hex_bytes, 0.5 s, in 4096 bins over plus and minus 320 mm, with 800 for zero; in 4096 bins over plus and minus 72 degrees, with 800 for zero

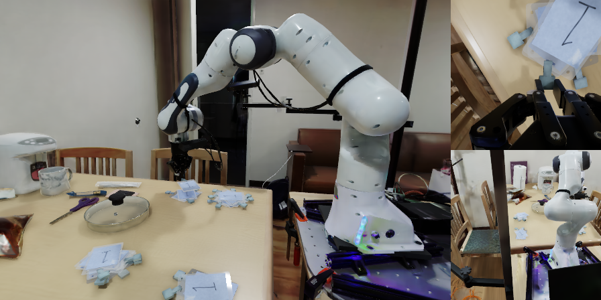R -197 357 975, 1 100 2, -60 3 -80, 20. Camera 417, 0 23 97, 100 -1 0

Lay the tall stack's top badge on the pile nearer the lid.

8078028477FF804803FFF
